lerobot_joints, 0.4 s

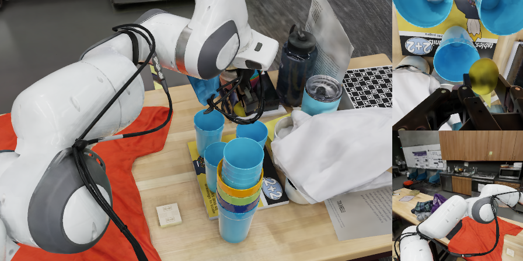R joints -29 55 -28 -55 14 119 39, 600 572 189, 25 1 -97, -3 100 0, 35. Camera 284 -121 983, 18 62 -76, 96 -28 0
{"j1.pos": -29.1, "j2.pos": 55.4, "j3.pos": -27.6, "j4.pos": -55.2, "j5.pos": 14.1, "j6.pos": 119.3, "j7.pos": 39.1, "grip.pos": 40}

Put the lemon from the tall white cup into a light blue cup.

{"j1.pos": -28.3, "j2.pos": 52.8, "j3.pos": -24.6, "j4.pos": -56.9, "j5.pos": 17.1, "j6.pos": 113.8, "j7.pos": 40.0, "grip.pos": 0}
